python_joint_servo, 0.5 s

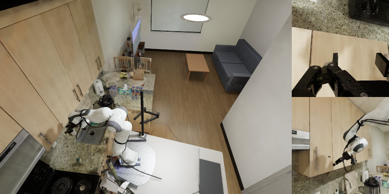R joints 6 -20 -9 -145 82 157 -101, 560 7 672, 73 40 -56, -48 88 0, 65. Camera -386 570 1858, 17 -70 -69, -97 -23 0
arm.servo_j([0.112, -0.345, -0.154, -2.535, 1.435, 2.735, -1.766])
arm.gripper.move(0.065)

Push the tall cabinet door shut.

finish()
